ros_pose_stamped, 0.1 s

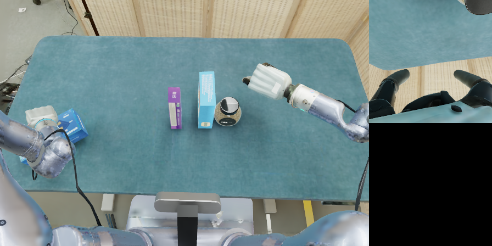R 499 -223 193, 61 -20 -77, 31 95 0, 66, tips 3 90 122, -9 145 136, -17 81 89, -32 82 77, -48 76 69. L 352 457 85, 2 -8 -100, 84 55 -3, 94, tips 15 73 134, 26 157 140, 39 79 103, 47 79 80, 66 76 77. Camera 7 -4 849, 46 3 -89, 4 -100 -1
right_pose: {position: {x: 0.4995, y: -0.2233, z: 0.1934}, orientation: {x: 0.147, y: 0.929, z: -0.053, w: 0.335}}
right_gripper: {position: 0.0658}
right_thumb: {thumb_x: 0.0032, thumb_y: 0.0898, thumb_z: 0.1217}
right_index: {index_x: -0.0092, index_y: 0.1453, index_z: 0.1362}
right_middle: {middle_x: -0.0173, middle_y: 0.0808, middle_z: 0.0891}
right_ring: {ring_x: -0.0324, ring_y: 0.0819, ring_z: 0.0772}
right_little: {little_x: -0.0484, little_y: 0.0765, little_z: 0.0692}
left_pose: {position: {x: 0.3524, y: 0.4572, z: 0.0850}, orientation: {x: 0.475, y: 0.879, z: -0.030, w: 0.029}}
left_gripper: {position: 0.0940}
left_thumb: {thumb_x: 0.0148, thumb_y: 0.0730, thumb_z: 0.1344}
left_index: {index_x: 0.0258, index_y: 0.1574, index_z: 0.1400}
left_middle: {middle_x: 0.0390, middle_y: 0.0793, middle_z: 0.1029}
left_ring: {ring_x: 0.0473, ring_y: 0.0795, ring_z: 0.0798}
left_little: {little_x: 0.0664, little_y: 0.0755, little_z: 0.0769}

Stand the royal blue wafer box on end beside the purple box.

right_pose: {position: {x: 0.4995, y: -0.2232, z: 0.1934}, orientation: {x: 0.147, y: 0.929, z: -0.054, w: 0.335}}
right_gripper: {position: 0.0738}
right_thumb: {thumb_x: 0.0032, thumb_y: 0.0899, thumb_z: 0.1216}
right_index: {index_x: -0.0092, index_y: 0.1447, index_z: 0.1362}
left_pose: {position: {x: 0.3613, y: 0.4425, z: 0.1011}, orientation: {x: 0.487, y: 0.871, z: -0.042, w: 0.054}}
left_gripper: {position: 0.0491}
left_thumb: {thumb_x: 0.0149, thumb_y: 0.0727, thumb_z: 0.1345}
left_index: {index_x: 0.0258, index_y: 0.1575, index_z: 0.1400}
